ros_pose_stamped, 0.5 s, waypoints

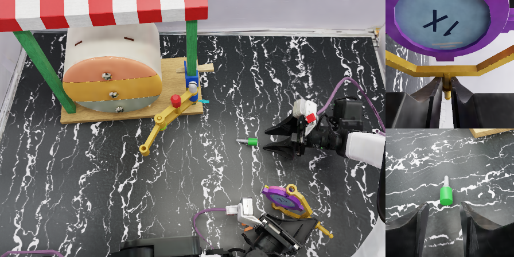R 368 -180 53, 19 96 -20, 98 -20 -2, 42. L 153 -247 75, 77 -64 0, 0 -1 100, 11. Camera -7 10 853, 44 1 -90, 3 -100 0
right_pose: {position: {x: 0.3681, y: -0.1802, z: 0.0532}, orientation: {x: -0.602, y: -0.485, z: -0.487, w: 0.407}}
right_gripper: {position: 0.0416}
left_pose: {position: {x: 0.1530, y: -0.2466, z: 0.0745}, orientation: {x: 0.641, y: 0.298, z: 0.303, w: 0.639}}
left_gripper: {position: 0.0109}

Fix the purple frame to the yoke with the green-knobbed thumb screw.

right_pose: {position: {x: 0.3664, y: -0.1770, z: 0.0555}, orientation: {x: -0.590, y: -0.492, z: -0.494, w: 0.407}}
right_gripper: {position: 0.0406}
left_pose: {position: {x: 0.1539, y: -0.2466, z: 0.0769}, orientation: {x: 0.639, y: 0.298, z: 0.302, w: 0.642}}
left_gripper: {position: 0.0000}
